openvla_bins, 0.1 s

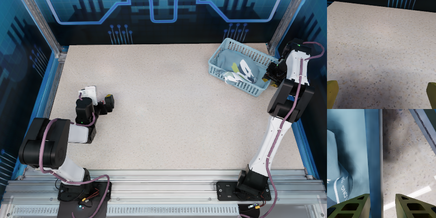R 495 -127 1085, -4 32 94, 81 56 -15, 26. L -290 -50 1031, -1 -60 80, 99 -9 -6, 93. Camera 943, -1 -50 -87

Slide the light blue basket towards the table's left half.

127 128 128 127 127 129 0 128 128 128 128 128 128 255
